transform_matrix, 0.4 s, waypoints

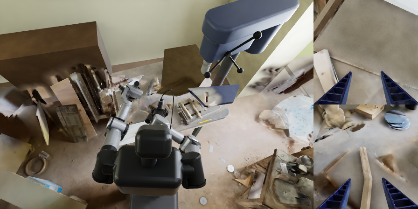R 507 -66 38, 78 -16 -60, -19 -98 0, 55. L 576 198 48, 32 25 -91, 78 -61 11, 52. Camera -139 -45 1315, 47 2 -88, 3 -100 0
right matrix: 0.594 -0.192 0.781 0.507 -0.114 -0.981 -0.155 -0.066 0.796 0.003 -0.605 0.038; gripper: 0.055
left matrix: 0.531 0.783 0.324 0.576 0.748 -0.613 0.255 0.198 0.398 0.107 -0.911 0.048; gripper: 0.052

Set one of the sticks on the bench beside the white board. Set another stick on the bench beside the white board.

right matrix: 0.593 -0.193 0.782 0.508 -0.113 -0.981 -0.157 -0.067 0.797 0.005 -0.604 0.038; gripper: 0.054
left matrix: 0.367 0.909 0.195 0.529 0.889 -0.405 0.214 0.231 0.274 0.095 -0.957 0.045; gripper: 0.050
